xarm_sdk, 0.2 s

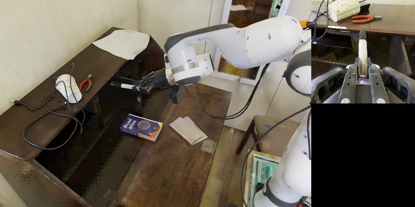R 647 -183 290, 87 11 -49, 12 -99 -2, 16. Camera 294 555 945, 25 -69 -68, -94 -33 0
arm.set_servo_cartesian([647.2, -183.0, 289.8, -178.0, -60.8, 4.9])
arm.set_gripper_position(155)

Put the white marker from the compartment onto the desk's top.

arm.set_servo_cartesian([678.1, -213.0, 297.0, -179.6, -60.1, 3.3])
arm.set_gripper_position(1)
